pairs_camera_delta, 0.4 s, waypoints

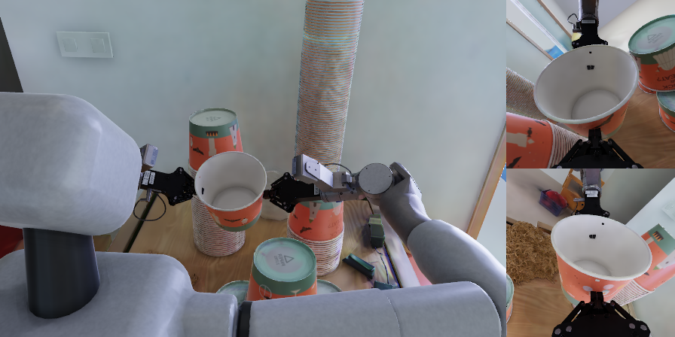R 29 62 875, -88 12 45, 9 -91 42, 0. L -126 56 890, 93 24 29, -10 90 -42, 0. Camera 810, 1 -87 -50

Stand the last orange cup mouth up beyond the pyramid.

R: position x=+6 y=+43 z=+33 rotation rx=-14.9 ry=+2.1 rz=+2.5 | L: position x=+11 y=+42 z=+32 rotation rx=-14.8 ry=-4.2 rz=-0.1
